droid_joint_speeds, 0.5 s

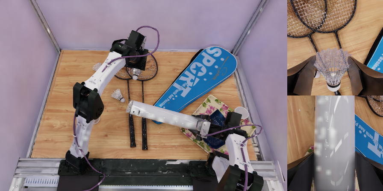R joints -20 51 19 -40 -71 -102, 196 -222 103, 44 84 -32, 83 -25 50, 64. L joints -30 127 129 -56 -5 -13, 476 48 185, 55 -20 -81, -27 -96 5, 53. Camera -162 14 982, 50 0 -86, 1 -100 1

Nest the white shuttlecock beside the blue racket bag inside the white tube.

[0.00, -0.42, 0.01, -0.16, 0.10, 0.75, 0.50, -0.01, -0.11, -0.10, -0.04, -0.27, -0.67, 0.51]
